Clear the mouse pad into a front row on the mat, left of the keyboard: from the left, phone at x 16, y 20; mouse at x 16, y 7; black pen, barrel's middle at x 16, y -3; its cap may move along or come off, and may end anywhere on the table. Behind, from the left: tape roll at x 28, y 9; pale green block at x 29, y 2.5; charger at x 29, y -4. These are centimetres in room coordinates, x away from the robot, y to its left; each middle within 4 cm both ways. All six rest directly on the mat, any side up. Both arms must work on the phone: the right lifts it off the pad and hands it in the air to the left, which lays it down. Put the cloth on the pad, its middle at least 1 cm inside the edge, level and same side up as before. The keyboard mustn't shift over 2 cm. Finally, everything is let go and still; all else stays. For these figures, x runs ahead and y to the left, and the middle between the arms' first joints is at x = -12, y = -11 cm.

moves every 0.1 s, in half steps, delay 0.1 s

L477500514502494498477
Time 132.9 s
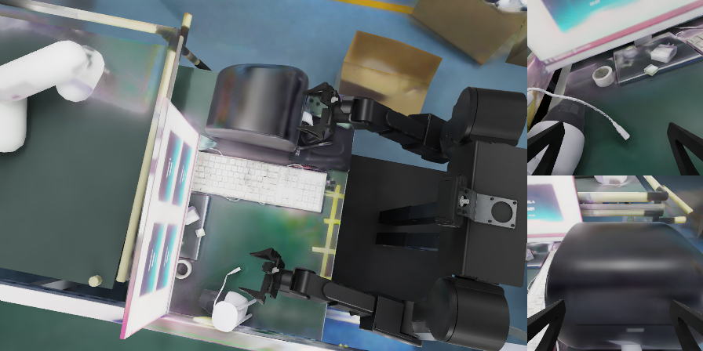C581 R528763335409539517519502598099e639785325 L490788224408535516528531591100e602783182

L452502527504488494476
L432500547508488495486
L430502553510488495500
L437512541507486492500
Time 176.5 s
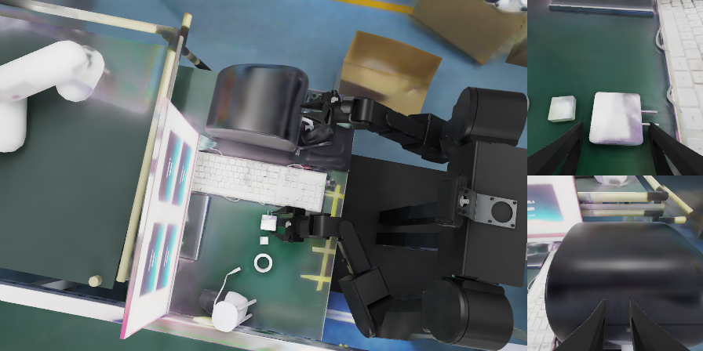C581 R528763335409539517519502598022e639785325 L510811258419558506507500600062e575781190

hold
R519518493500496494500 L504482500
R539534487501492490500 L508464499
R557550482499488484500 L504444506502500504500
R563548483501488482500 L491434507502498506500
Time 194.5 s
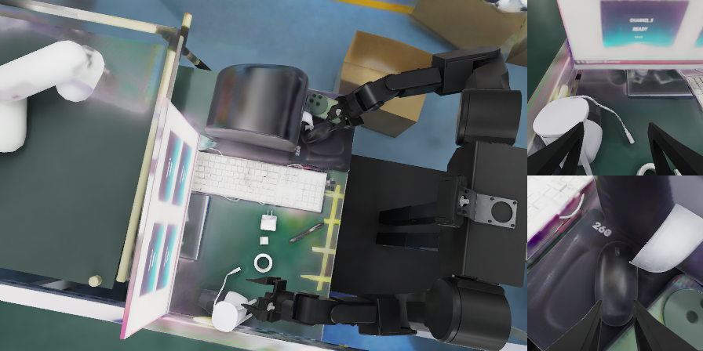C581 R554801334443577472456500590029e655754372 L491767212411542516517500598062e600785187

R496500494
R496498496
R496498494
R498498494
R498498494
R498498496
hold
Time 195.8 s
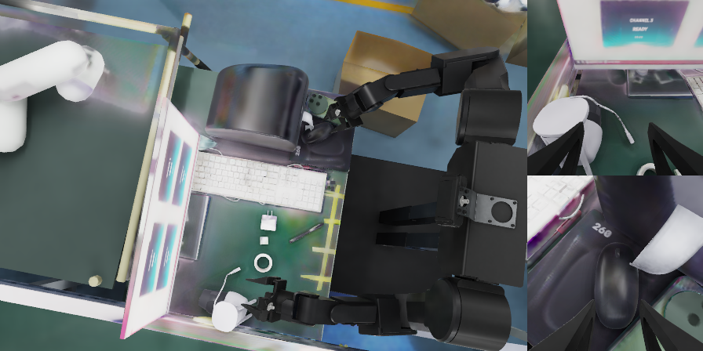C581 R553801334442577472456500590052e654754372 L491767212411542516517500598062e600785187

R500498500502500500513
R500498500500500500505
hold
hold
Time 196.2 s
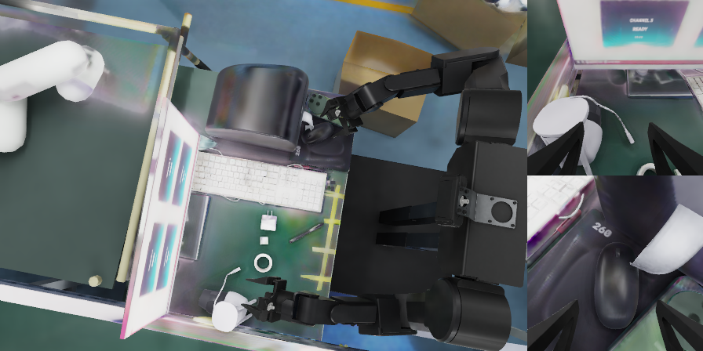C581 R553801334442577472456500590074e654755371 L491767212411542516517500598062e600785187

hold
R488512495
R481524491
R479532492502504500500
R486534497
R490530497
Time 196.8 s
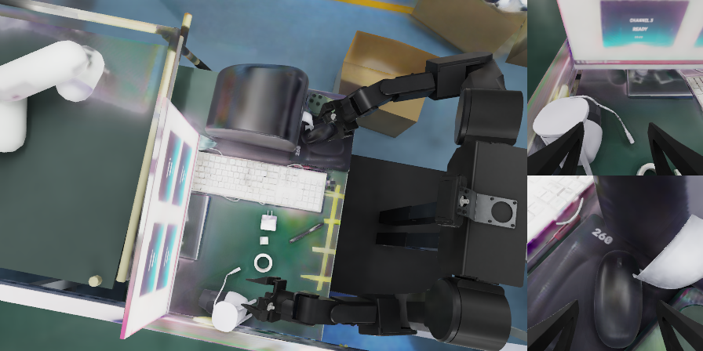C581 R550804332441576472456499590074e651758369 L491767212411542516517500598062e600785187

R488524503
R490522503
R494522502500504498500
R494522500
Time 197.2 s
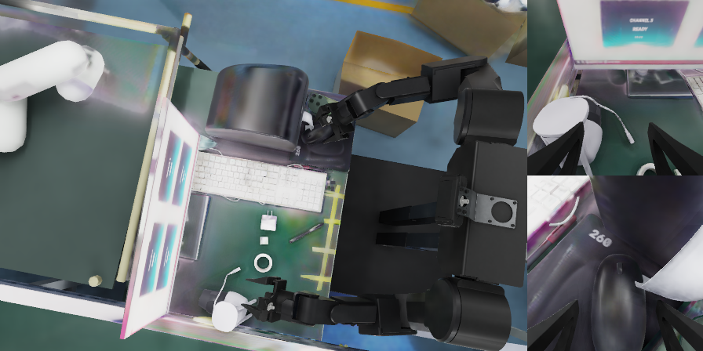C581 R548807331441576472457500590074e649761368 L491767212411542516517500598062e600785187

R494522502
R494518506
R498514506
R502512504
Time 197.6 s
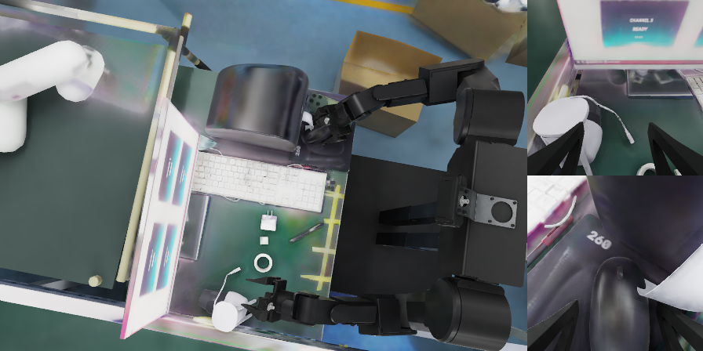C581 R546809330441576472458500591074e648762367 L491767212411542516517500598062e600785187

R502510504
R502508506
R502510506
R502506504
R502504502
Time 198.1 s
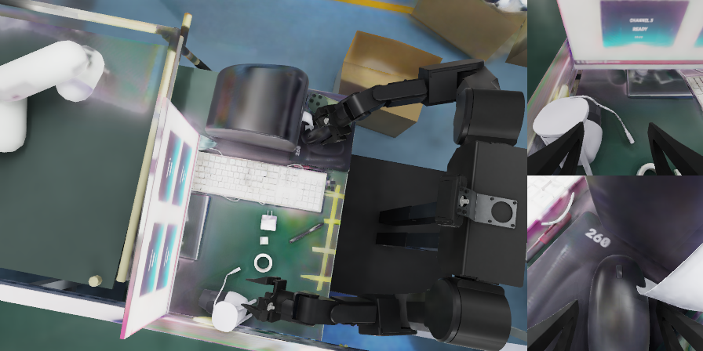C581 R547810330441576473458500591074e648762367 L491767212411542516517500598062e600785187

hold
hold
R500502500500500500460
R500502500500500500460
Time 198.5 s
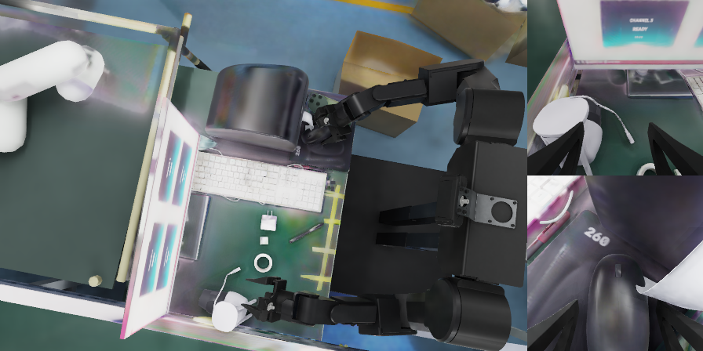C581 R547810331441576473458500591067e648762367 L491767212411542516517500598062e600785187

R500500500500500500460
R502500500500500498460
R500500500500500500460
R500498500500500500460
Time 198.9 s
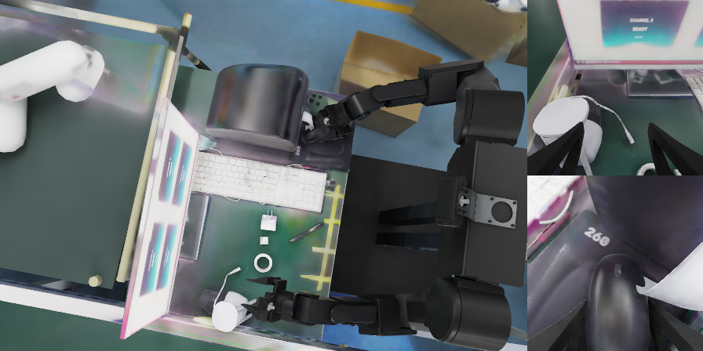C581 R547810331441576473458500591055e648762367 L491767212411542516517500598062e600785187

R514484507
R525466512
R537448515
R541436519
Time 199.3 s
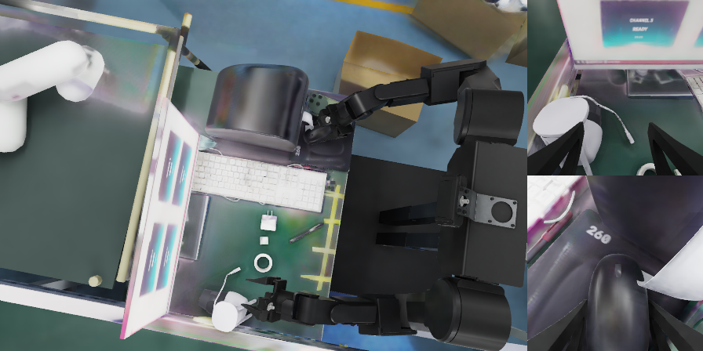C581 R549808331442577473459502591055e650761367 L491767212411542516517500598062e600785187

R521450514504498504490
R508468503
R500482498
R500484498
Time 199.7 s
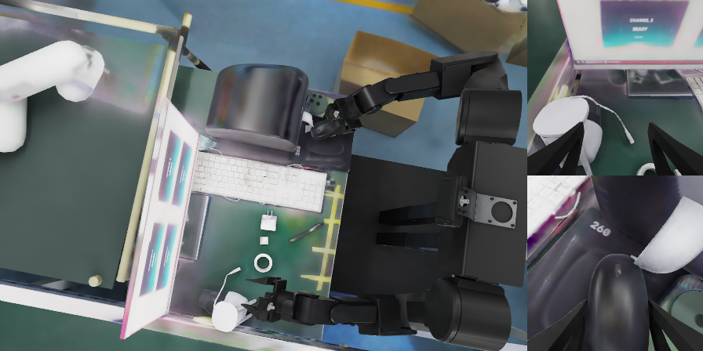C581 R553803333442577473459501591055e655756370 L491767212411542516517500598062e600785187

R500484500
R500484500
R502488500
R502494500
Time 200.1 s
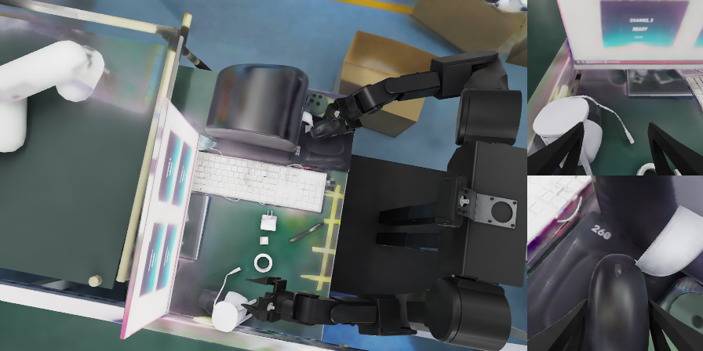C581 R553802333441576473459500591055e655756370 L491767212411542516517500598062e600785187

hold
hold
hold
R500496472500496500490
R500492442500494500490
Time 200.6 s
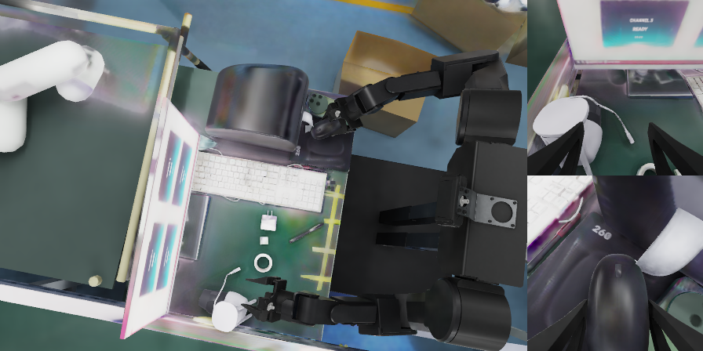C581 R553801333442577474458500591055e655756370 L491767212411542516517500598062e600785187

R496492444498494502490
R491488431494494506490
R489488429498492504490
R491486409496490504490
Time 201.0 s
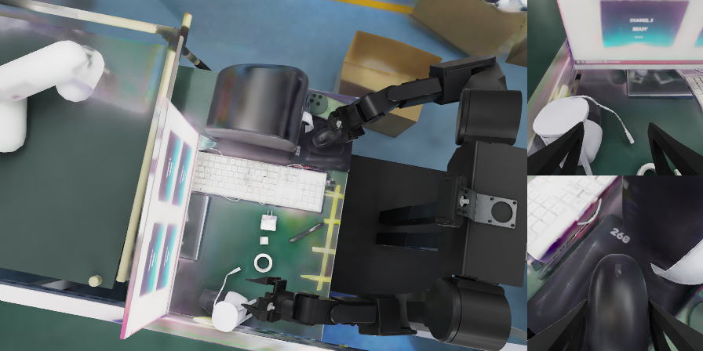C581 R554800325444578473455499589055e654759367 L491767212411542516517500598062e600785187

R489486431496494506490
R491486435496494504490
R493488431500494502490
R489482407496492504490
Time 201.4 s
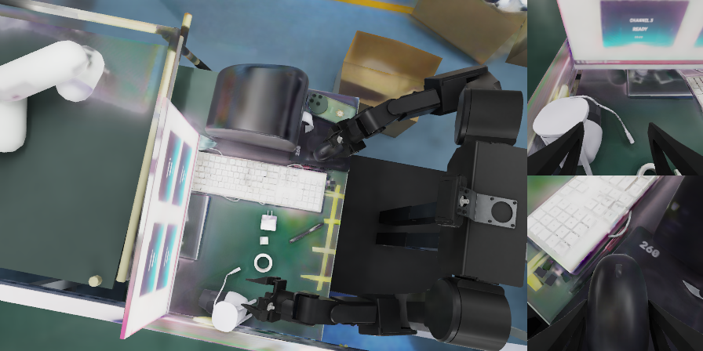C581 R555799313445578471451499587055e651765362 L491767212411542516517500598062e600785187

R489482429494494506490
R487486435494492506490
R487490431500492502490
R485486409496492504490
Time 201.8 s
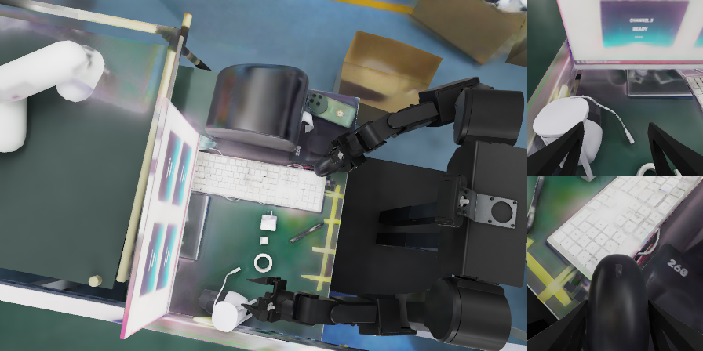C581 R554798302447578468448499585055e648771355 L491767212411542516517500598062e600785187

R485484429494494506490
R487490435496494504490
R483492431500492502490
R479488406494490502490
